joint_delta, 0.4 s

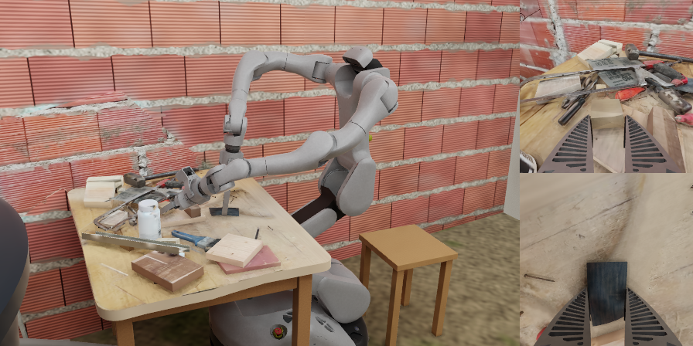R joints 18 -15 -128 -89 5 2 56, 519 -28 20, 14 -4 -99, 30 95 0, 60. L joints 33 17 45 -46 -19 18 -47, 733 -25 55, 41 -72 -56, -87 -50 1, 56. Camera 985 1693 816, -31 -89 -34, -94 33 0

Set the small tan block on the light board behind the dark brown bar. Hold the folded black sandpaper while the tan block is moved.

R500500500500500500500494 L497492504522504480496489
